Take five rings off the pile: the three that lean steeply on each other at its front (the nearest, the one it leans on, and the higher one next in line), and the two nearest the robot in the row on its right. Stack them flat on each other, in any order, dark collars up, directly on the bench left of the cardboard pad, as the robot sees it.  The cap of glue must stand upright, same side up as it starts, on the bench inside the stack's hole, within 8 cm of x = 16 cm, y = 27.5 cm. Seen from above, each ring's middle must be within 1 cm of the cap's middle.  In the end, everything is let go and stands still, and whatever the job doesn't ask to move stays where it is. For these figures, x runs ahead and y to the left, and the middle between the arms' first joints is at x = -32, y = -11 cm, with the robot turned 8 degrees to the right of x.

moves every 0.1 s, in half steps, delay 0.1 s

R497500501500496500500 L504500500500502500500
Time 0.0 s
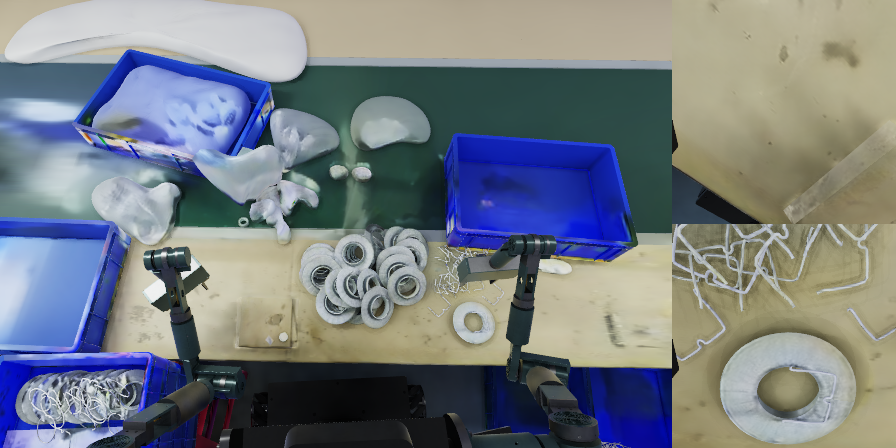C564 R599786345500600502600500509080e613770282 L393787333501600499574500568080e413770273

R491498501502490501500 L510502497500506500500
R484498503503478503500 L518500496500510500500
R479498505503468503500 L523500496500514500500e476510489
R470498506506458502500 L534500496502520501500e473512488
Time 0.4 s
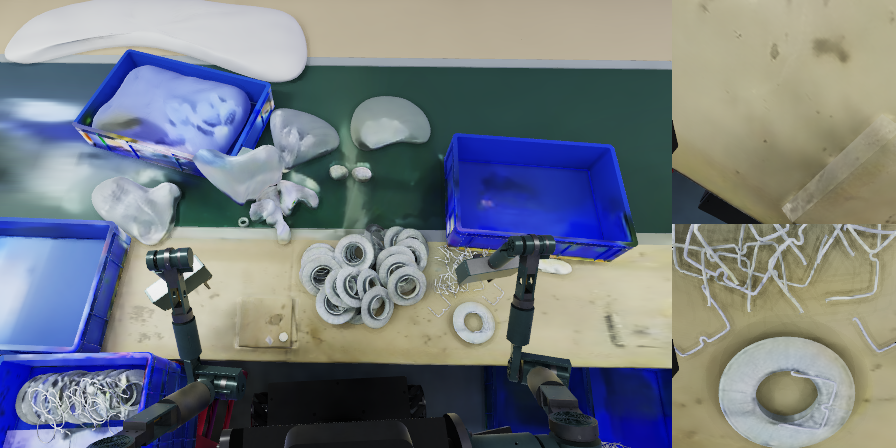C564 R597786345498600503598501520080e614770281 L396786334501600501577498564080e413770272

R463498508507448505500 L537500492501522503500
R461498507507442505500e531490503 L552500492502528501500
R460498509509438505500e533488504 L560500493504534501500
R461498507513438505500 L569498492504540501500e485510488
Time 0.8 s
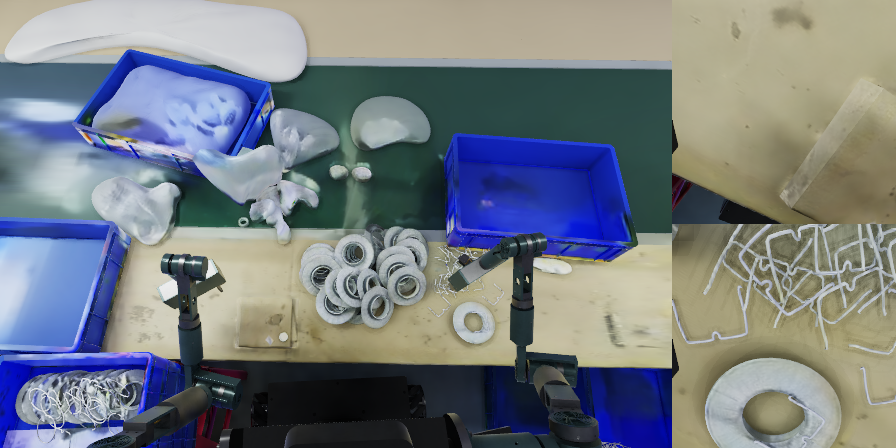C564 R589786347492599507582503558080e618769281 L405786333500600503587498549080e411772270

R459500502514440507500 L574498491504542501500e479508494
R458502497518440509500 L572498491503542503500
R459502495524440511500 L576498490504542501500
R461506490527444512500 L576498492504542501500
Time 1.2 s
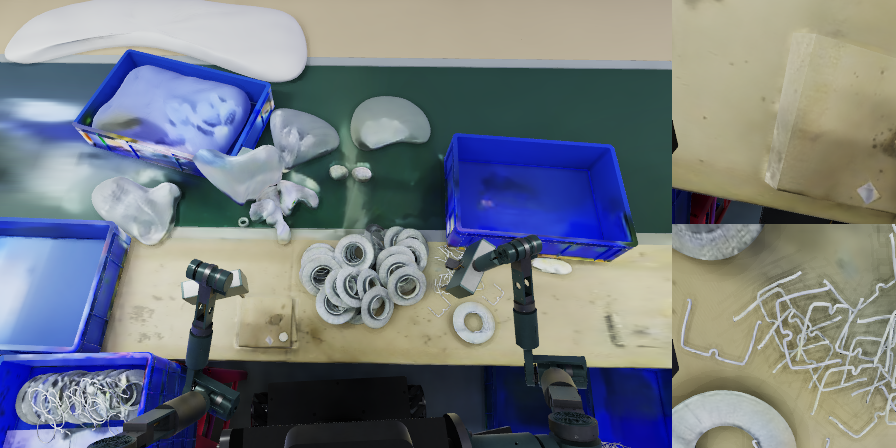C564 R580786348481597514547496588080e624769278 L421785331501600506598498520080e410773269

R462506488529448515500 L574498491504542501500e486498508
R464508482532450518500e551510433 L571498492504540501500e481496512
R467510479533452521500e553508422 L560498493505538504500
R470512476533454519500 L556498493504534501500
